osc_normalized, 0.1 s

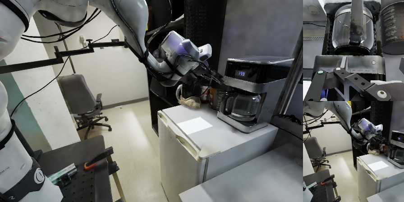R 789 154 263, 76 -12 -63, 14 99 -2, 83. Camera 248 -297 462, 33 85 -42, 92 -40 -7

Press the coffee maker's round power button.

[0.003, -0.001, -0.002, 0.000, 0.000, 0.000, -1.00]
